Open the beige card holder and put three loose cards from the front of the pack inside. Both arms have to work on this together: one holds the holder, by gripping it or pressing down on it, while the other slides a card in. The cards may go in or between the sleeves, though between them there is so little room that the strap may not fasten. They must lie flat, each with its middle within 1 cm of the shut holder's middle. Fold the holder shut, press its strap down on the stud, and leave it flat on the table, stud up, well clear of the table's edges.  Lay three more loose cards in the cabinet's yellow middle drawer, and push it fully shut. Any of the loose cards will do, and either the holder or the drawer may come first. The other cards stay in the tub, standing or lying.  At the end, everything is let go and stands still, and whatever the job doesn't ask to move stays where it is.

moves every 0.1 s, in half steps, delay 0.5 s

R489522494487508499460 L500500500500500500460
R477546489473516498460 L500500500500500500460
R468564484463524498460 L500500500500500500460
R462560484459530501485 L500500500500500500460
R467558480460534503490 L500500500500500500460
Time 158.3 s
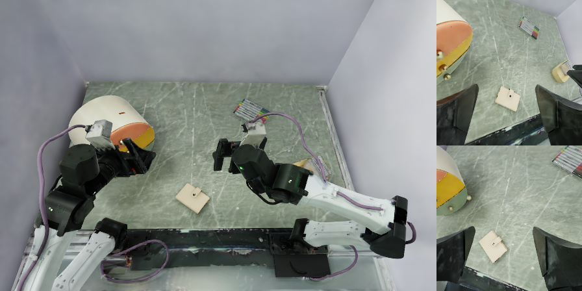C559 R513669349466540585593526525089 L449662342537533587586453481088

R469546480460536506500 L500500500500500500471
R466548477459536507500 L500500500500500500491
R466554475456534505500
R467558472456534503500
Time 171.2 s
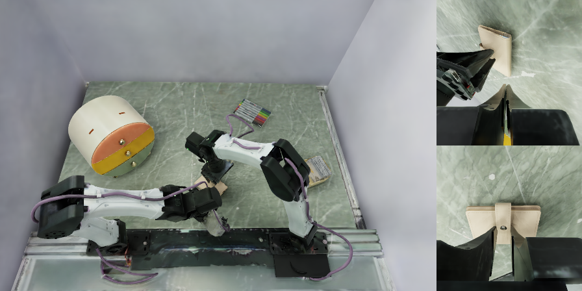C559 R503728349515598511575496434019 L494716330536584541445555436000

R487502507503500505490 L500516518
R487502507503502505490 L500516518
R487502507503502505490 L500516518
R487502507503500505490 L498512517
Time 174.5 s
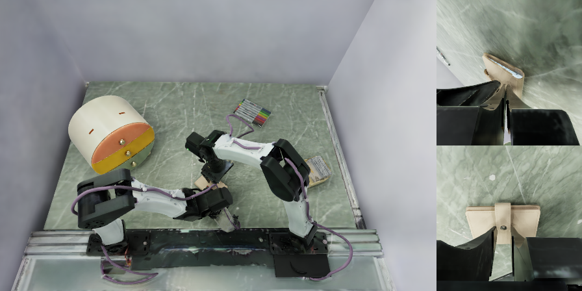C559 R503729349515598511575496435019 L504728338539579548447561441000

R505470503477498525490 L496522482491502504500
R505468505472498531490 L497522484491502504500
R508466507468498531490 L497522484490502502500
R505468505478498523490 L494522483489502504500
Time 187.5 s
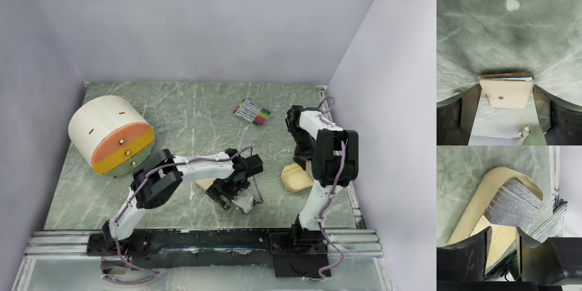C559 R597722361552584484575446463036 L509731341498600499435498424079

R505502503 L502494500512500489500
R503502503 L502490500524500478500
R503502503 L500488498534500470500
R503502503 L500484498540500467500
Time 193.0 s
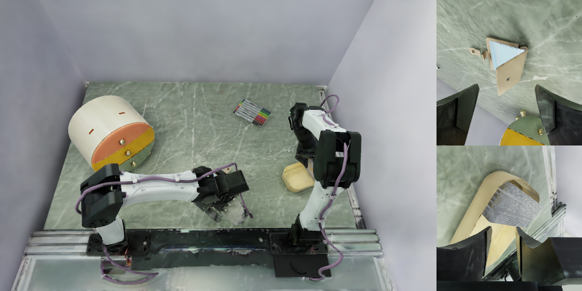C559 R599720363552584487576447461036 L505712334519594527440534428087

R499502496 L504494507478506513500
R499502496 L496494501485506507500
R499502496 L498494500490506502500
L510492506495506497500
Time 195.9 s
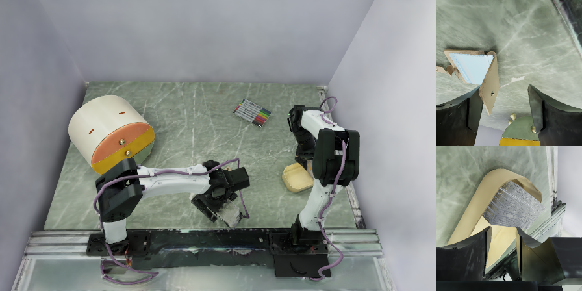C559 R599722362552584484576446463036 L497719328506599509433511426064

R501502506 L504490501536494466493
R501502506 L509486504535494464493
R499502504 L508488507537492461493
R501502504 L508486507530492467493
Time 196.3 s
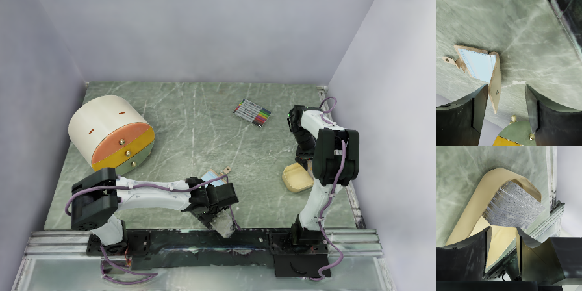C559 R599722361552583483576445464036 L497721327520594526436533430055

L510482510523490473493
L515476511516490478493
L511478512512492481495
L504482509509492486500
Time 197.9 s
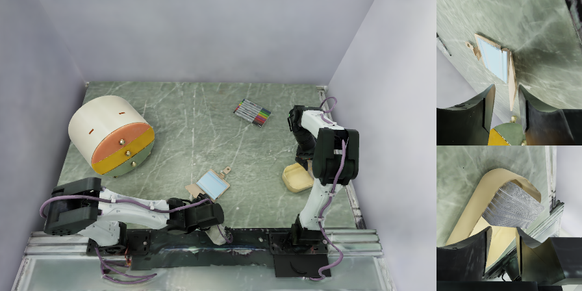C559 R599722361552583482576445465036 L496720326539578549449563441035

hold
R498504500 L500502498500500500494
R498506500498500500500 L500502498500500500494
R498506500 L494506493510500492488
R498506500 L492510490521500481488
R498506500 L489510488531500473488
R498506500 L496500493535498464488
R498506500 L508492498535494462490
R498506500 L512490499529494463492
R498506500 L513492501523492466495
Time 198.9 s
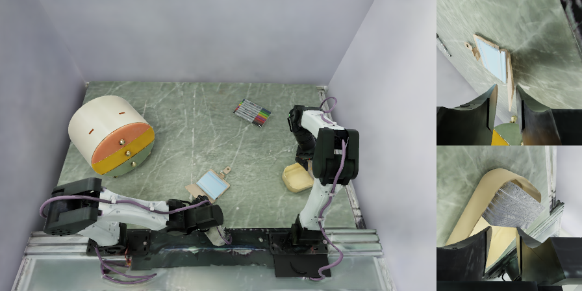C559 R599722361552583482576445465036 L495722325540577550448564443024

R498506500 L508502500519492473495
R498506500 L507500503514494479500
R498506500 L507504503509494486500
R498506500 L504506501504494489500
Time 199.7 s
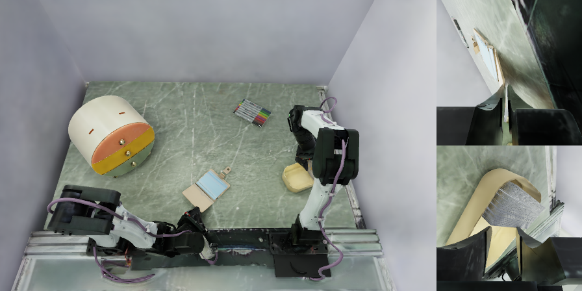C559 R599722361552583482576445465036 L491728321553555564460583461003

R498506500 L495524497
R498506500 L495522497495500505500
R498506500 L495522495495500505500
R498506500 L495520495493502506500
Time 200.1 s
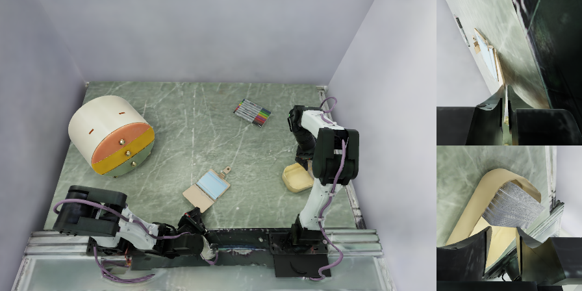C559 R599722361552583482576445465036 L491729321554553565464585461003

R498506500 L497520495493502506500
R498506500 L495520495493502508500
R498506500 L495520495493502508500
R498506500 L495520495495502507500
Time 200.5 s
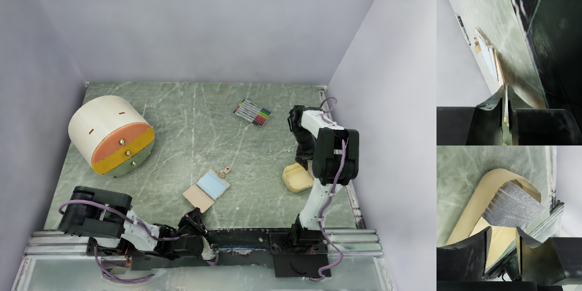C559 R599722361552583482576445465036 L491729320555551566466586462003

R498506500 L495518495495502507500
R498506500 L495516497495502507500
R498506500 L495514497497502505500
R498506500 L497512497497502505500
R498506500 L497510497
R498506500 L498506498
R498506500 L500504498
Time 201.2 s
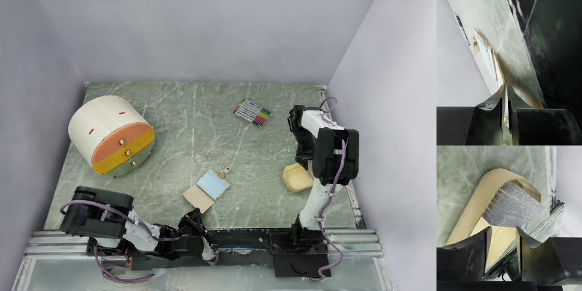C559 R599722361552583482576445465036 L491730320554551566466586461003

R498506500
R498506500
R498506500
R494506499
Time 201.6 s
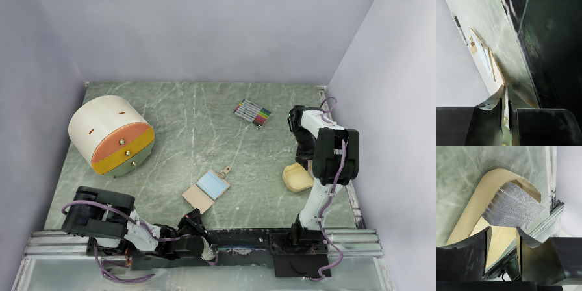C559 R599722361552583482576445465036 L491731320554553566465585461004

R489506498
R485506497
R481506496
R478506494
R476506491
R474502491
R473496489
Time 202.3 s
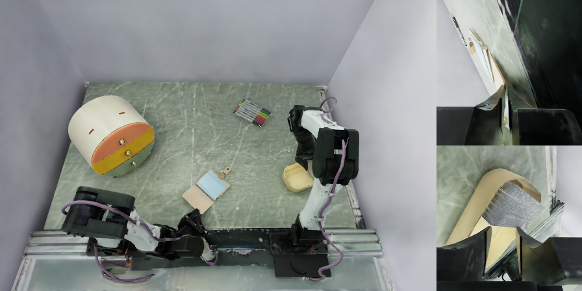C559 R599722361552583482576445465036 L490731320554553565464584460004

R476492491
R476488491
R477488491
R480488492
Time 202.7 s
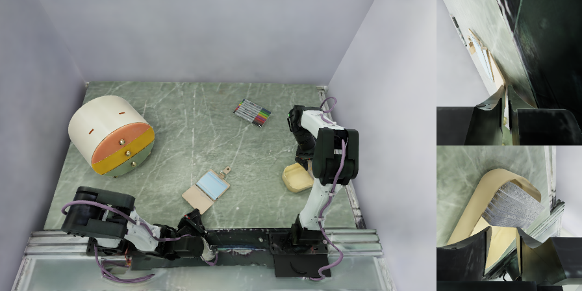C559 R599722361553583482575445463036 L490731320554554565464584460004

R480488492
R480488494
R480488494
R480488494
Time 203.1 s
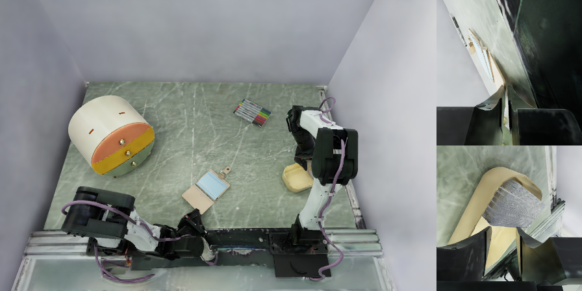C559 R598722361553583482574444463036 L490731320554554565464584460004

R483490496
R491490498
R498490500
R504490501
R506490501
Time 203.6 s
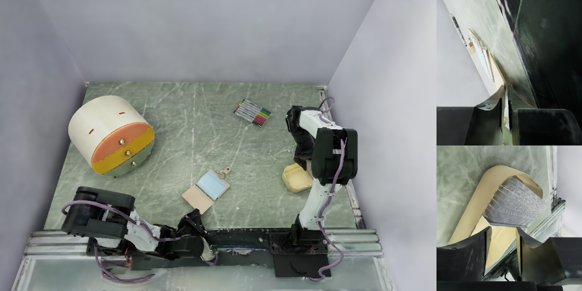C559 R598722361553583482574444463036 L490731320554554565464584460004

R508492500
R508492500
R508492500
R508492500
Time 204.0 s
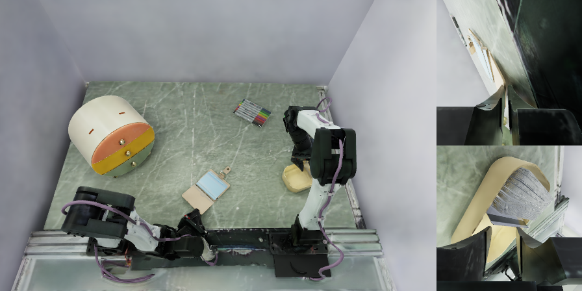C559 R595722360551584481576446464036 L490731320554554565464584460004

R508492500
R506492499
R506492499
R506494499
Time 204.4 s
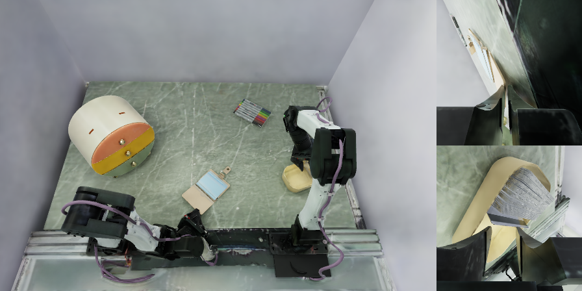C559 R595722361551584481576446464036 L490731320554554565464584460004

R505496497
R503498497
hold
hold
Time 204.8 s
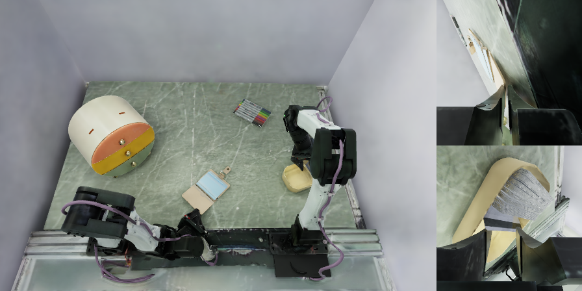C559 R595721361551584482576446463036 L490731320554554565464584460004

hold
hold
hold
R504502501
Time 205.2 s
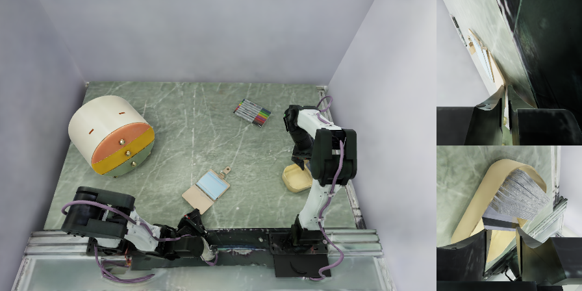C559 R595721361552584482575445464036 L490731320554554565464584460004

R509504504
R510504506
R514506507
R516508509
R514510507
R510510508
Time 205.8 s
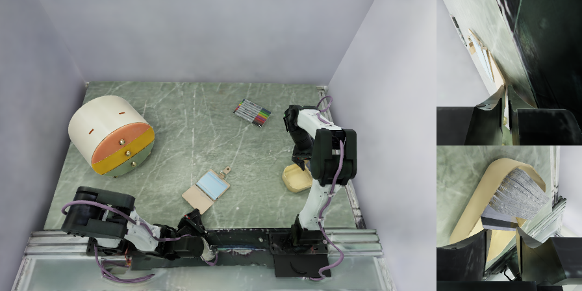C559 R595720361552583482576445464036 L490731320554554565464584461004

R506510509
R504512509
R504512509
R504512507
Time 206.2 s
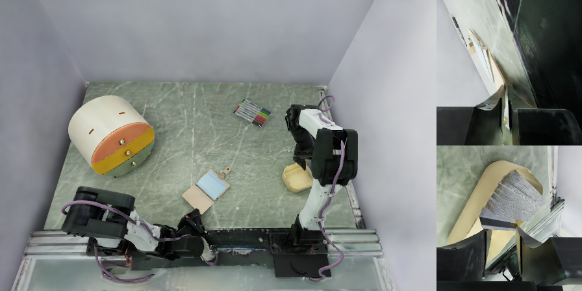C559 R597720361552583482576445465036 L490731320554554565464584461004

R503510503
R500510502
R500506500
R500504500
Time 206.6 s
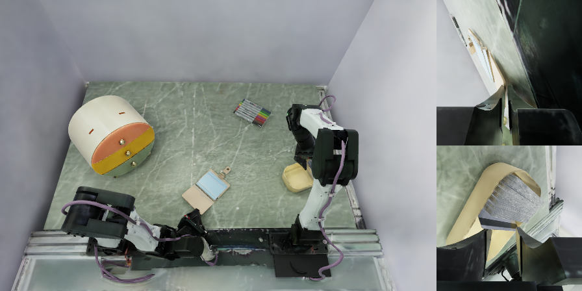C559 R598720361552583482576445465036 L490731320554554565464584461004

hold
hold
hold
R498500498499486504494
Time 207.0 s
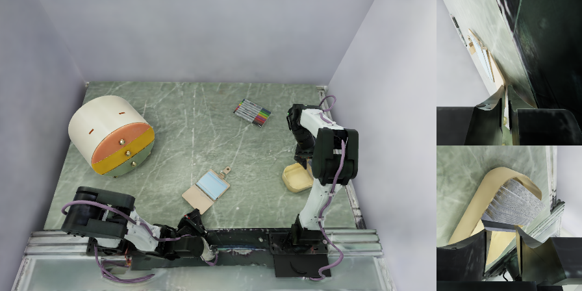C559 R598721362552584482576445464036 L490731320554554565464584461004

R497502497498472509494
R495504495497460513488
R491504488497454515488
R488502492500452518488
R487504497500450520493
R484508499499448523500
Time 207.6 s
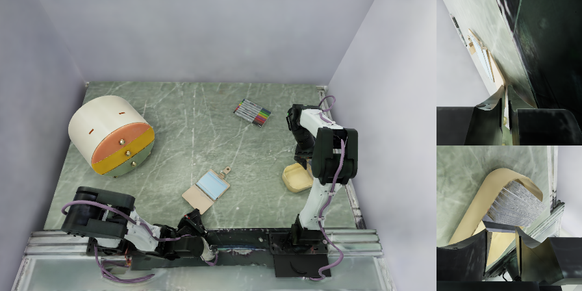C559 R598721363552584483577445466033 L490731320554554565464584461004

R481510498499448523500
R481510498499446523500
R481508498499446523500
R479508498499446523500
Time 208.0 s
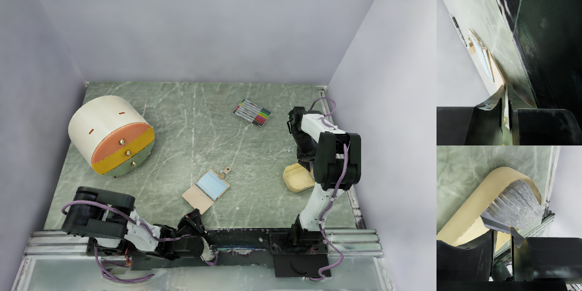C559 R599721361551585490584448484018 L490731320554554565464584461004

R479508498499446525500
R479510496499446525500
R479512496499446525500
R481510498500460520500
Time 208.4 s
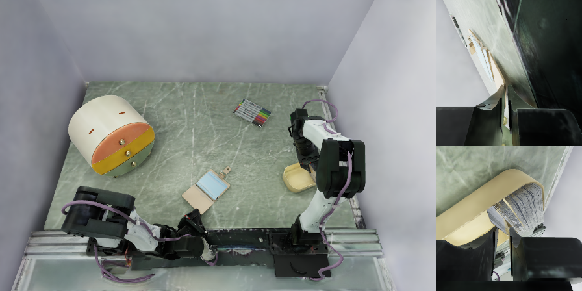C559 R599722360546589499589454505016 L490731320554554565464584461004

R482510500501474516500
R482508500503484512500
R483508498502490510500
R485508495502494510500
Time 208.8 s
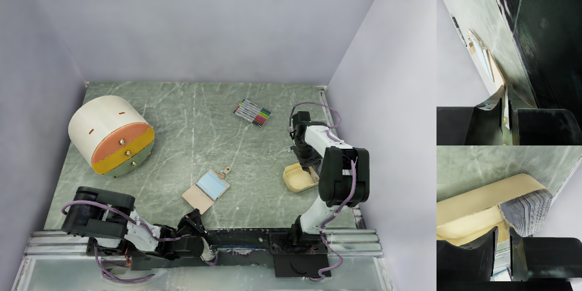C559 R598722360538592507588462528016 L490731320554554565464584461004

R484508493502496510500
R487506495504498507500
R489502498503498505500
R494500501
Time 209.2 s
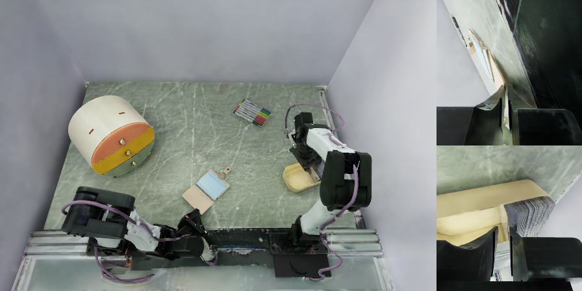C559 R597723360533594510585465539016 L490731320554554565464584461004

hold
hold
hold
hold
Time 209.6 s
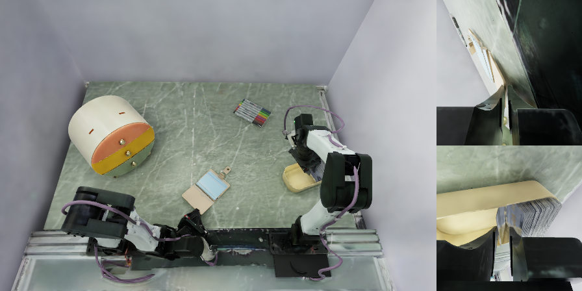C559 R596723359530595511586468540016 L490731320553554565464584461004

R502502498500502500493
R502502498500502500493
R502500498500500500490
R500500500500500500492
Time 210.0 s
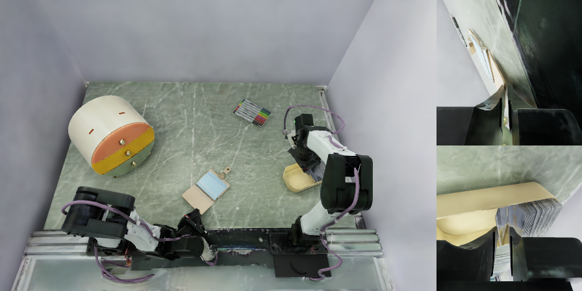C559 R595723360529595512586469540016 L490731320553554565464584461004

R500498502500500500494
hold
hold
hold
hold
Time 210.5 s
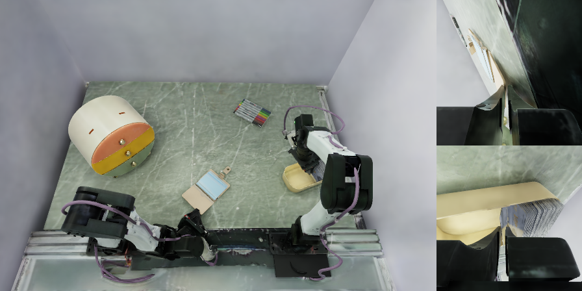C559 R595724359529595512586469540003 L490731320553554565464584461004

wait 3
R492482500
R485464497
R483434498
R484410499
R471398498503500497500
R461398490502498498500
R437432483498494498500
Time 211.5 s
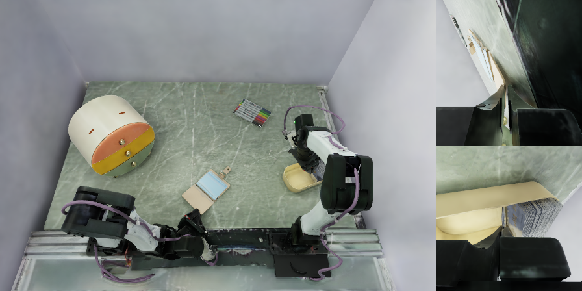C559 R595723359529595512586469540000 L491731320553554565464584461004

R424460478496492499500
R414484473493492497500
R436490479497496497500
R436490487500498498500
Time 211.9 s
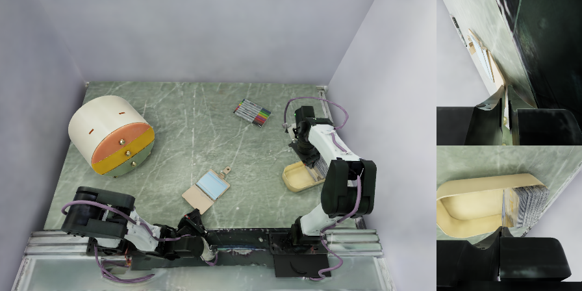C559 R592712360528595513586469541001 L491731320553554565464584461004

R435490492502498498500
R421492493502494498500
R434496496
R433498494500496498500
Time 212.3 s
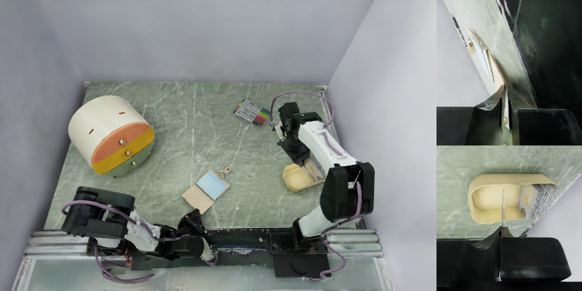C559 R579707358526596513583471548001 L491731320553554565463584461004

R431498494500498498500
R417496493500494498500
R431498494
R433498492500496498500
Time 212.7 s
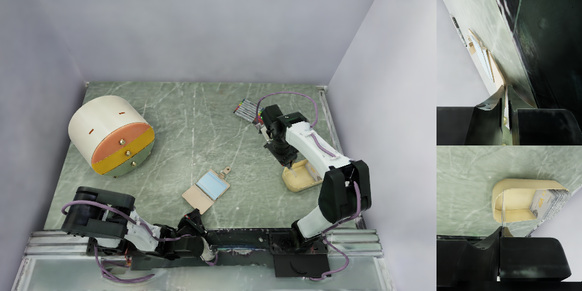C559 R568706356524596515580471553001 L491731320553554565463584461004

R431498492500496498500
R416496491500494498500
R429498493500494498500
R432500490500496498500
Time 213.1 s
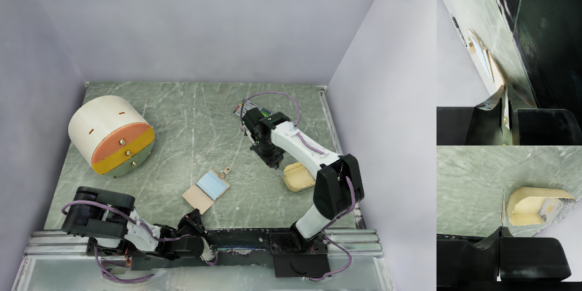C559 R556707355523596516577472557001 L491731320553554565463584461004

R432500490500496498500
R418498491500492498500
R428500491500492498500
R430500490500494498500
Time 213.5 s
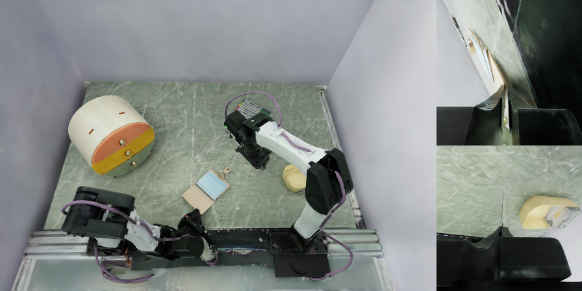C559 R544707354522596517574472561001 L491731320553554565463584461004

R432500488497494497500
R418498489500492498500
R432500488499492496500
R433502486499492496500
